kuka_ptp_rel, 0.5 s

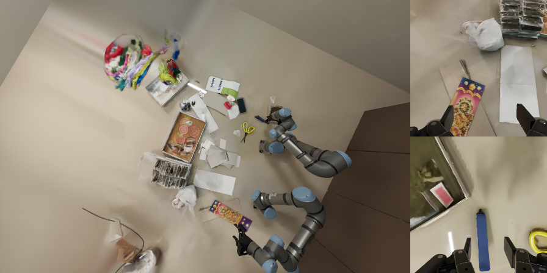R joints -140 -64 -142 -63 92 -204, 76 -592 110, 3 1 -100, 44 90 2, 50. L joints -45 -54 -110 -85 70 41, 378 364 423, 48 -1 -88, -1 -100 1, 88. Camera 680 -280 1434, 1 -4 -100, -99 -12 0

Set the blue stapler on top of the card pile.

R: PTP_REL {A1 0.19, A2 0.11, A3 -0.46, A4 0.68, A5 -0.09, A6 0.14}
R: GRIP(50.1)
